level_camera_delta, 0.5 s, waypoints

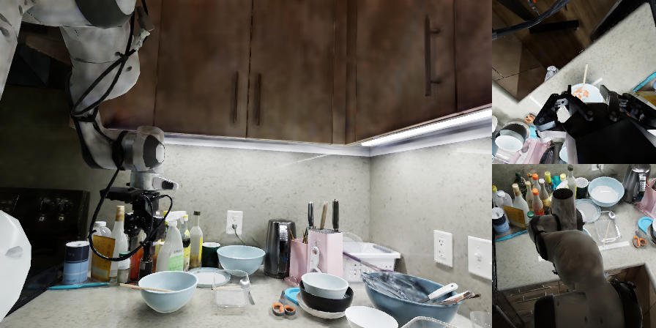R -281 202 728, 0 100 -2, -86 1 51, 72. Camera 404, 0 -8 100, 100 -5 0

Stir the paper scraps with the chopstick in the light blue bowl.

R484579495503500500475
